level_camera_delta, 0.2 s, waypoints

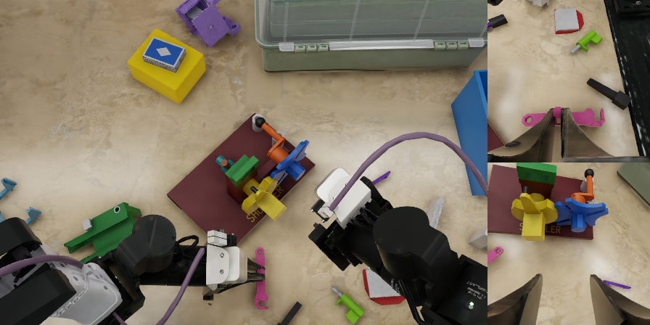R 115 714 211, -54 49 68, 68 -22 70, 53. L 11 796 142, 97 25 2, 2 0 -100, 10. Camera 849, -1 93 38, 100 1 0

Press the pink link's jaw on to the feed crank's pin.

R499499500500500501501 L501489497489502507490
